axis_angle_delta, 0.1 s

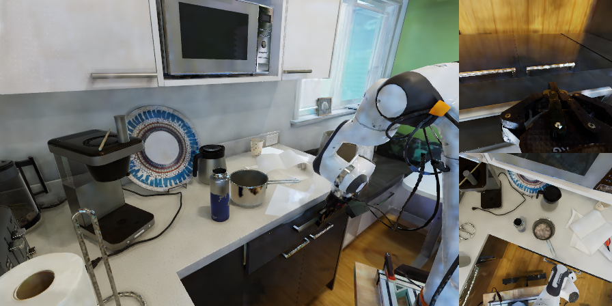R 309 -353 -86, 36 6 -93, 43 88 23, 0. Camera 288 537 551, 43 -83 -36, -89 -46 0

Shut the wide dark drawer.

position: 2.1 -2.2 -0.1; rotation: -0.05 -0.02 -1.00 1.3; gripper: 0.0
